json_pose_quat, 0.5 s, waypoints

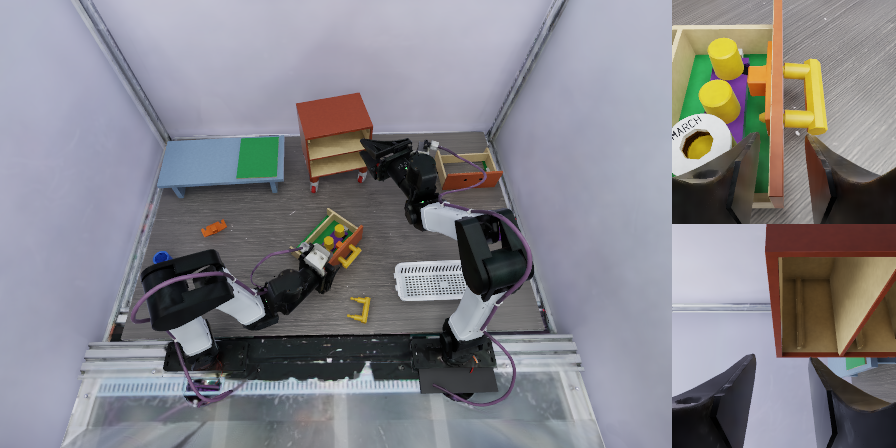R 471 -102 238, 89 46 -1, -1 -1 -100, 36. L 223 -6 69, 75 -63 -21, -64 -77 0, 34. Camera -164 -24 929, 51 0 -86, -1 -100 -1
{"right": {"position": [0.471, -0.102, 0.238], "rotation": [0.600, -0.609, 0.368, -0.366], "gripper": 0.036}, "left": {"position": [0.223, -0.006, 0.069], "rotation": [0.214, 0.730, -0.266, 0.592], "gripper": 0.034}}

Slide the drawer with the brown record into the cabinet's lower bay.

{"right": {"rotation": [0.601, -0.608, 0.368, -0.365]}, "left": {"position": [0.226, -0.005, 0.068], "rotation": [0.212, 0.731, -0.263, 0.593]}}
